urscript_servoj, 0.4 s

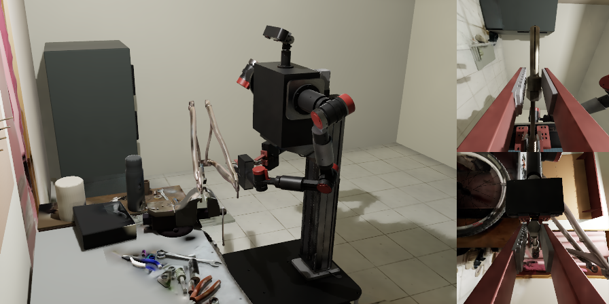R joints 33 -78 -100 -81 -17 -65 -83, 34 -182 98, 86 51 -3, 5 -1 100, 15. L joints -67 -107 140 -85 -69 40 10, 135 -197 98, 0 -100 0, 0 0 100, 17. Camera 864 1674 889, -32 -88 -34, -94 34 0
servoj([0.5841, -1.3549, -1.7505, -1.4103, -0.2903, -1.1340, -1.4526]) # right
rq_move(199) # right
servoj([-1.1696, -1.8757, 2.4507, -1.4818, -1.2028, 0.7066, 0.1751]) # left
rq_move(193) # left

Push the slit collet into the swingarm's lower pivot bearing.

servoj([0.5890, -1.3438, -1.7452, -1.4426, -0.2882, -1.1024, -1.4336]) # right
rq_move(255) # right
rq_move(255) # left
